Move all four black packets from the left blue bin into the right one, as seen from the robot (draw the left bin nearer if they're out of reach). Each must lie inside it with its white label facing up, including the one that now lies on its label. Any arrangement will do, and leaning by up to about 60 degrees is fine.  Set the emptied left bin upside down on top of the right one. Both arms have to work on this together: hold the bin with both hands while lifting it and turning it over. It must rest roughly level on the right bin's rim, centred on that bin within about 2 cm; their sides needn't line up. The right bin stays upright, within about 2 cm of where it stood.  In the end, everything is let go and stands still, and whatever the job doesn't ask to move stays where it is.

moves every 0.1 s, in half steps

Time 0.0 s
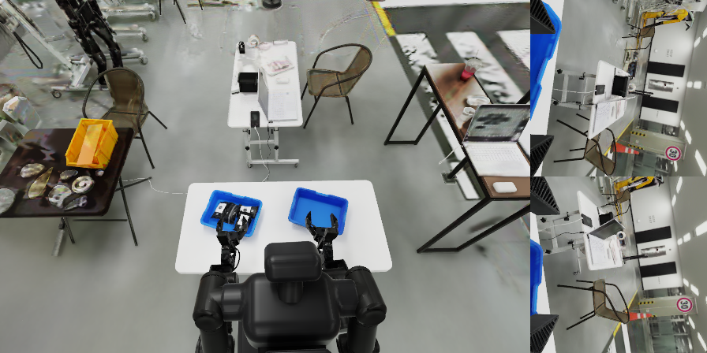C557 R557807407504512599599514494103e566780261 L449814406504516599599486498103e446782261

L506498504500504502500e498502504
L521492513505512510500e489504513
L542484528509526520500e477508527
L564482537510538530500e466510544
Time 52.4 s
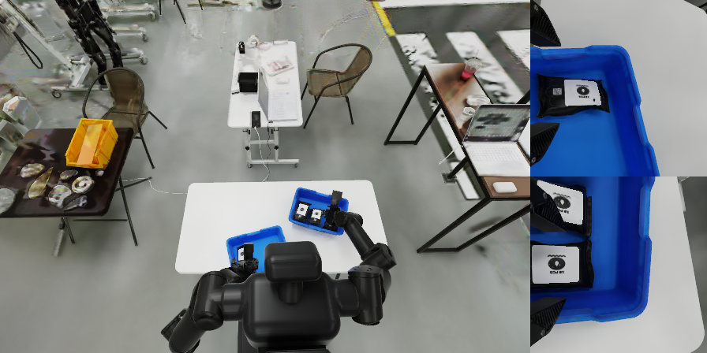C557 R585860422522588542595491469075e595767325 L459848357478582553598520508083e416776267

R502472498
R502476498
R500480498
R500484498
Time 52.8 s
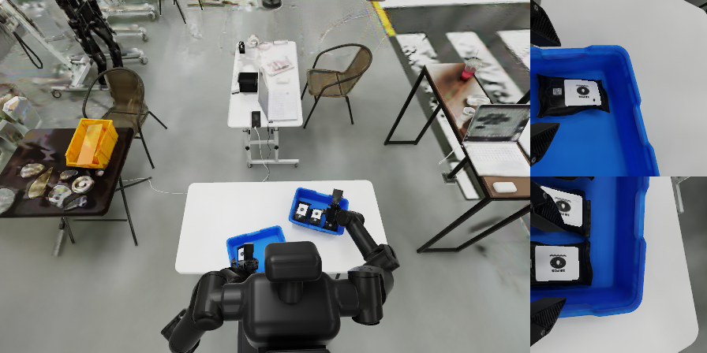C557 R585856422522588542595491469075e597767323 L459848358478582553598520508083e416776267

R500484498
R500484498
R502484500
R502490498
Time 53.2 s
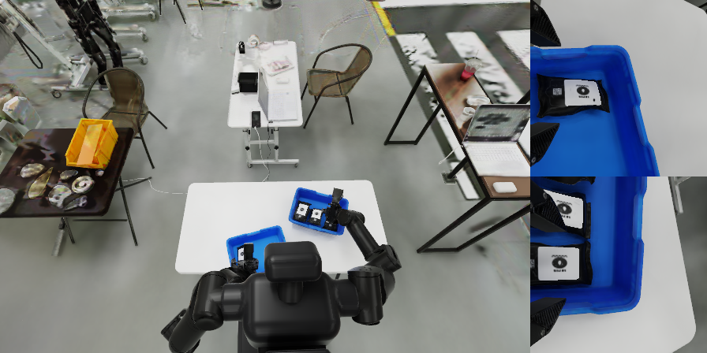C557 R585853421522588542595491469075e598767323 L459848358478582553598520508083e416776267

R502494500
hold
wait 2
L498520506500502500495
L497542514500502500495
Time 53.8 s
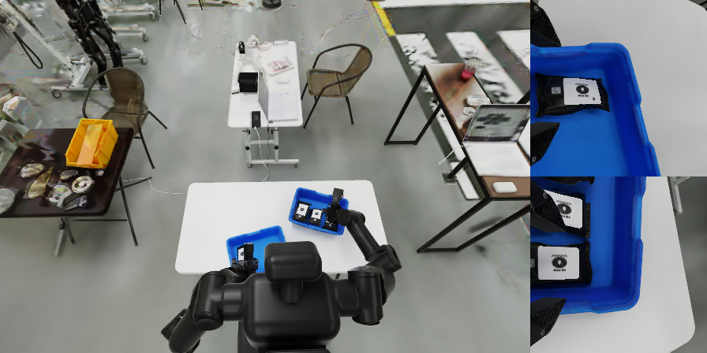C557 R585852421522588542595491469075e598767322 L458851358479582553598520507081e416776268

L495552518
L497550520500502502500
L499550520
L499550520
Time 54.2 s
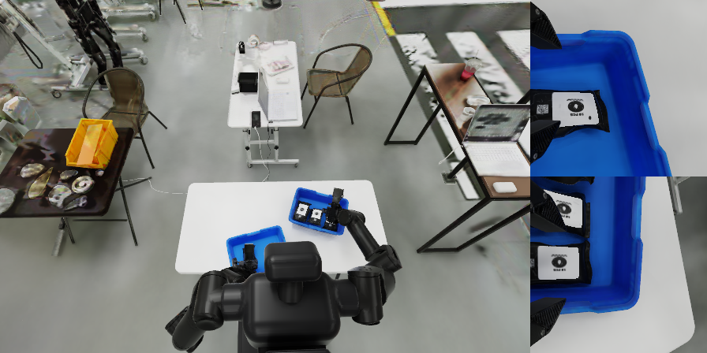C557 R585852421522588542595491469075e598767322 L458861362479582553598521506079e419778271

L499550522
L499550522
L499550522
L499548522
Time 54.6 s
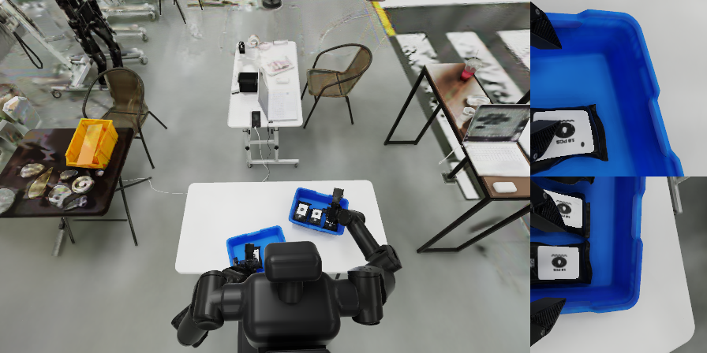C557 R585852421522588542595491469075e598767322 L458870365479582553598521506079e422780275

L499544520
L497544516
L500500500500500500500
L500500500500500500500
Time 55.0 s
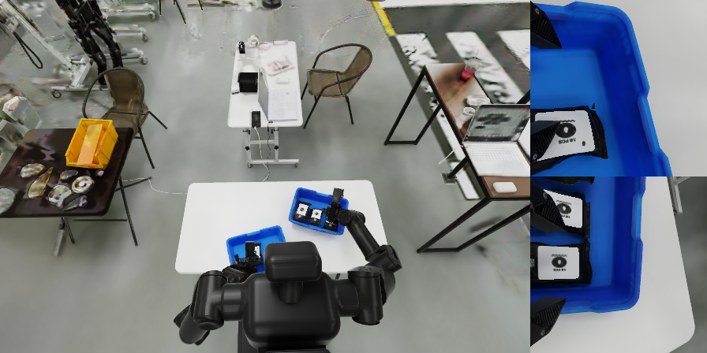C557 R585852421522588542595491469075e598767322 L458872369480581556598520507079e424781277

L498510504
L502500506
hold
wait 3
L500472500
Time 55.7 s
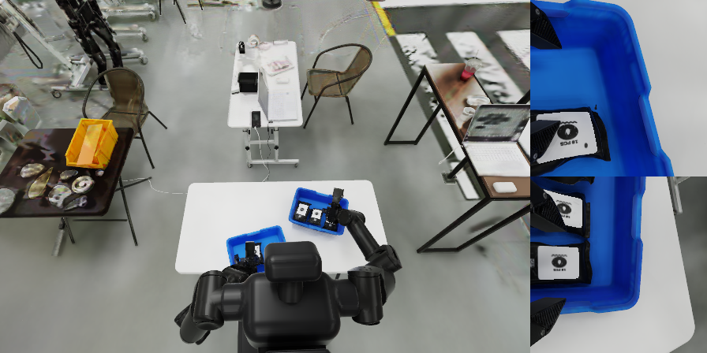C557 R585852421522588542595491469075e598767322 L459872370480580556598519507079e424781277

L502444498
L520440491500500492500
L539452478499500484500
L543468474499498484504
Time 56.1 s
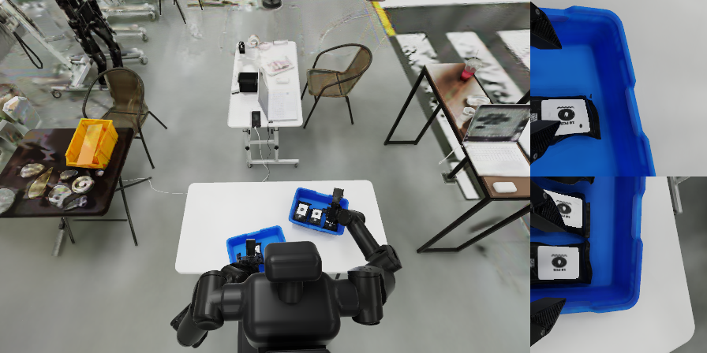C557 R585852421522588542595491469075e598767322 L464861368485582556599512508079e422780274

L533480476499498486500
L527486482499500488500
L513492489
L512494491498500496500
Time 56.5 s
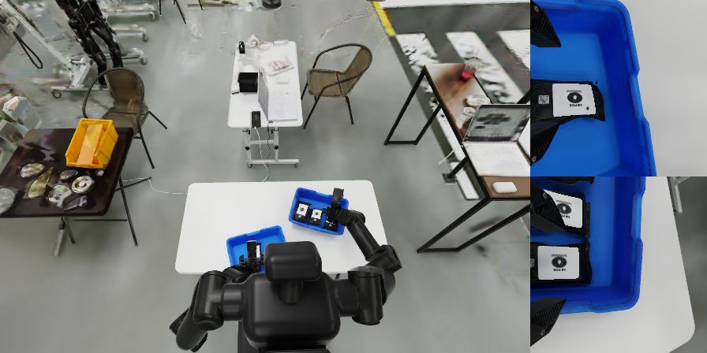C557 R585852421522588542595491469075e598767322 L469858365491583555600506508082e422779271

L514494491498498494500
L514492491
L512494491500500496500
L514494491500500494500
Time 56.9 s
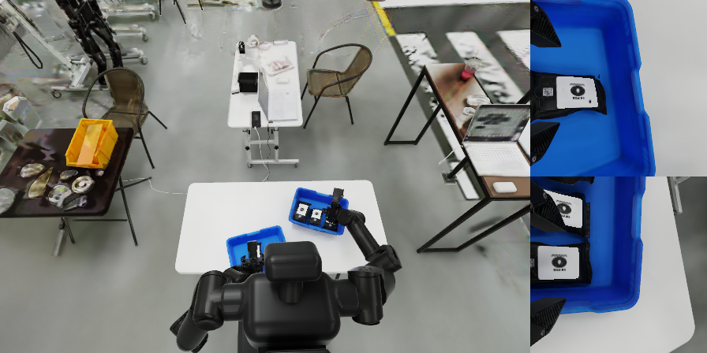C557 R585852421522588542595491469075e598767322 L472857364493583555600503508082e422779270

L514494491
L512494491500500496500
L508496494
L504500494
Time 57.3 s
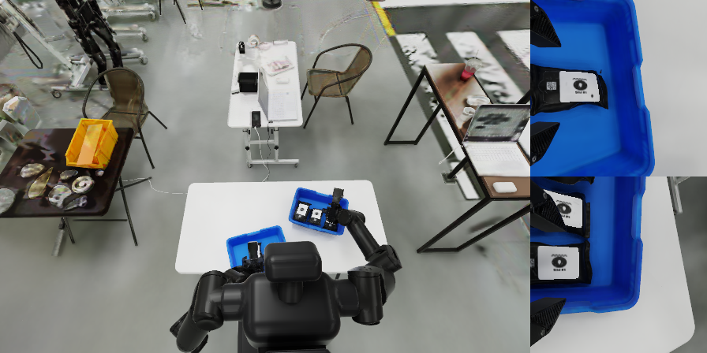C557 R585852421522588542595491469075e598767322 L474856363495584555600500508082e422779269

L502500496
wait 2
L502520506
L503540516
L499548520
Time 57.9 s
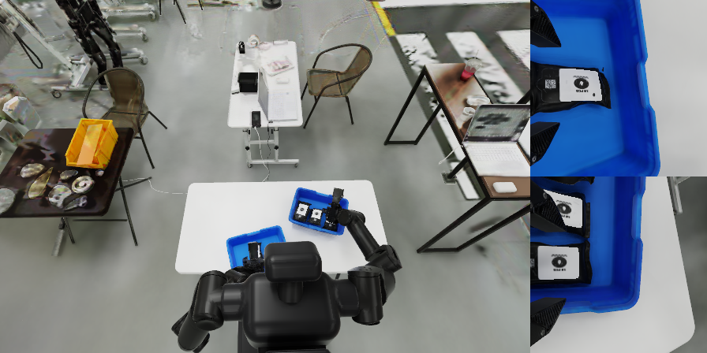C557 R585852421522588542595491469075e598767322 L474861364496584554600500508082e424780271

L499548524
L497548522
L499548522
L499546520
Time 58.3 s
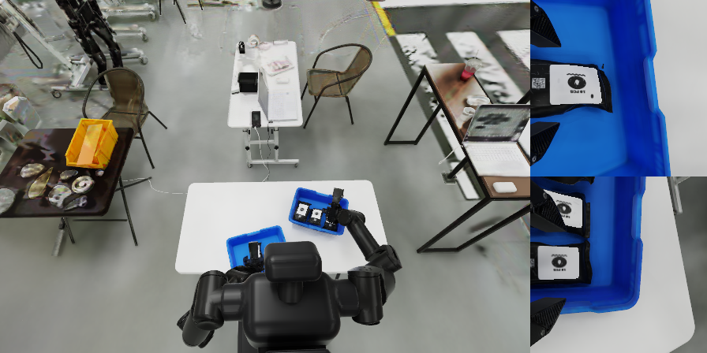C557 R585852421522588542595491469075e598767322 L474871368495584555600500508082e427782275

L499542520
L499536518
L499532516
L501518510500502500460
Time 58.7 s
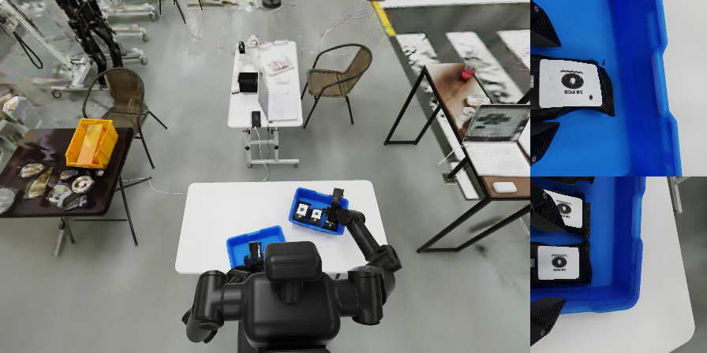C557 R585852421522588542595491469075e598767322 L474879371496584554600500508079e430784278

L500504504500502500460
L498500504500500500460
L498502500500500500460
L500502500500500500460
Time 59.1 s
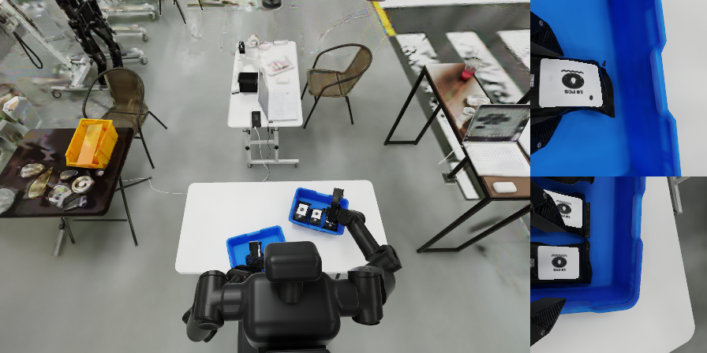C557 R585852421522588542595491469075e598767322 L474879371496584555600500508064e430784279

L498502500498500500460
L498472498
L498440498
L498406504
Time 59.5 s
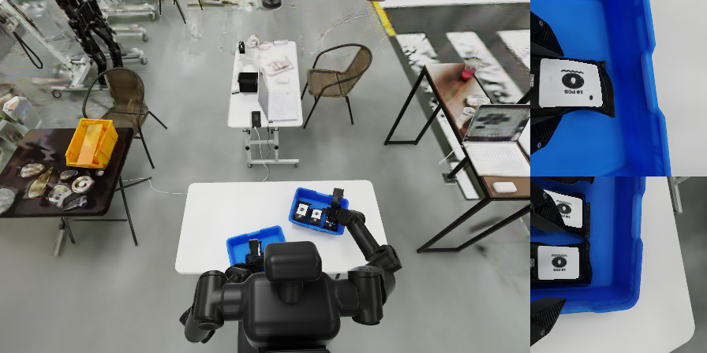C557 R585852421522588542595491469075e598767322 L474871371496585553600500507064e428783278

L498392504
L498386506
L498386504
L498430504
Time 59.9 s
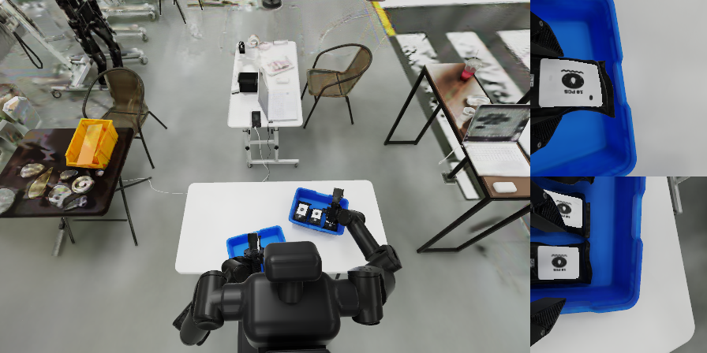C557 R585852421522588542595491469075e599767322 L474850371496584554600500507064e424781276

L498476506
hold
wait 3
R479490489502486500500 L504496504502512502490
R459480478502470502500 L513492509502526502490
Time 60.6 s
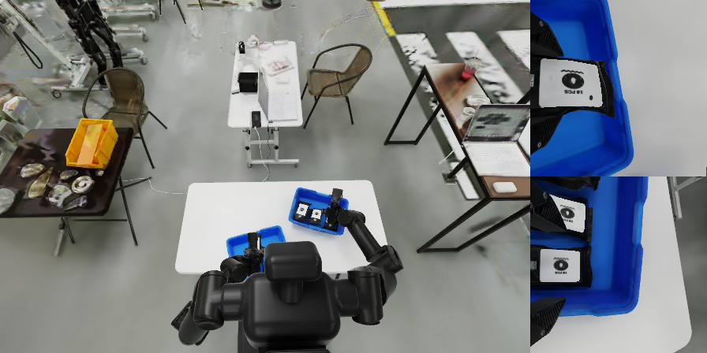C557 R582851420518588544597492475075e600766321 L475848371499584554600500501064e422780277

R450480473502462502500 L513488515502532502490
R454478472502462500500 L513484519504532502490
R452478471502462500505 L513484517504532502490
R452476473502462502505 L513486517504532502490
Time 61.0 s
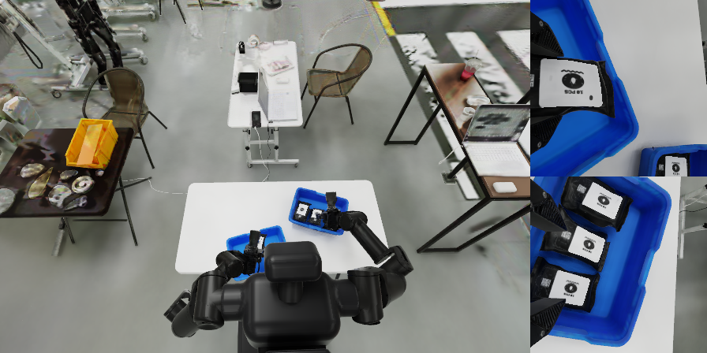C557 R572846415504587549600494503077e607763317 L478847373512584554598501478064e414778284

R452478473502462502505 L513486517504532502490
R452476473504464500500 L513486517504532504490
R450476473504464500500 L513486517504532504490
R451476475502462502500 L513484519502532502490
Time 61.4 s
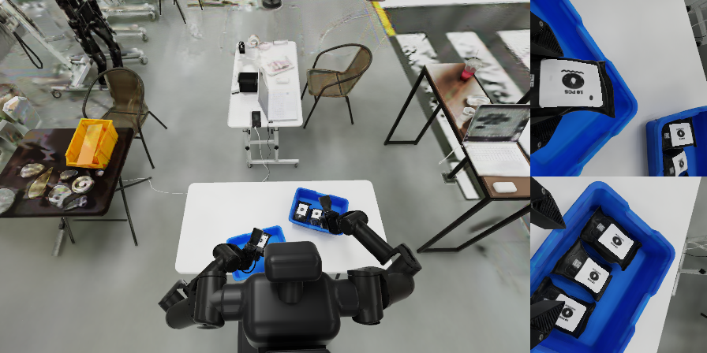C557 R562842409490586549595495529080e613758316 L482845375523583550590502456064e408774292

R453474475502462500500 L513484519502532502490
R453472477504464500500 L511484521504530502490
R449474475502462502500 L511488517504530504490
R451474475502462502500 L511488517504532504490
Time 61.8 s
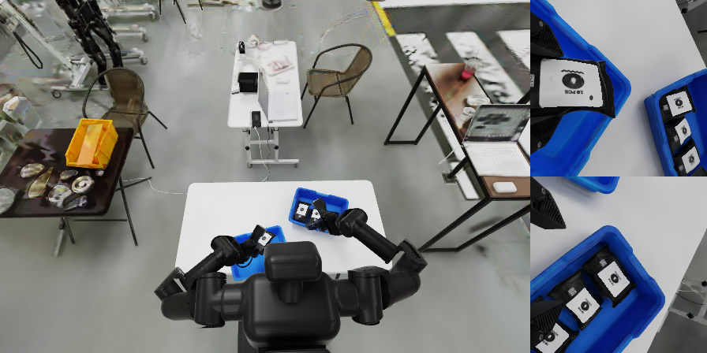C557 R551837404475585546584495554080e616754317 L485843377534583545577503436063e404769300

R453472477504464500505 L513488517504532502490
R451474475504464500505 L509488520504530502490
R451474475502462502505 L511488517502530504490
R451474475502462502500 L511486519504532504490
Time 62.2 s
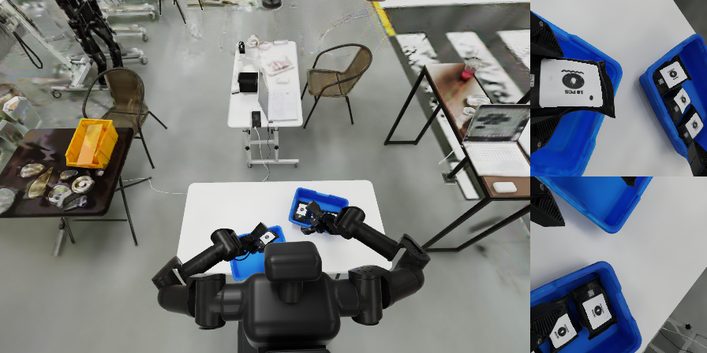C557 R541832398463584539566495575085e618750319 L488841379542583537560504420063e401764308

R453472479504464502500 L513484519504532502490
R449474475504464502500 L509488520504530502490
R451474475504464502500 L511488519504530502490
R451474475502462502500 L511488517502532504490
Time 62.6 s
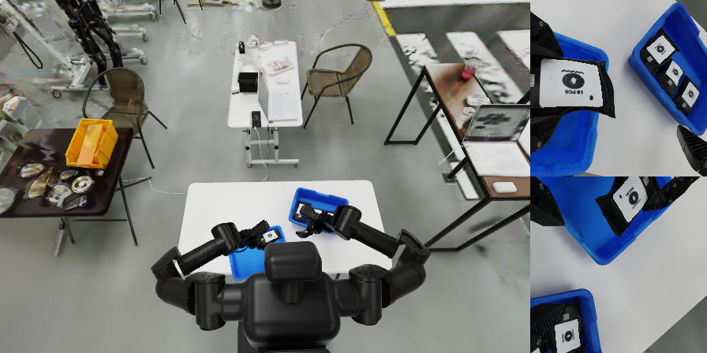C557 R531827392452583529544494590086e619746322 L491839380549583527540506409063e400759316

R453472477502462500500 L513486519502532502490
R451472477504464502500 L513486521504530502490
R465482488502478502500 L507492514504516502490
R473486487502482500505 L509492512502516502490
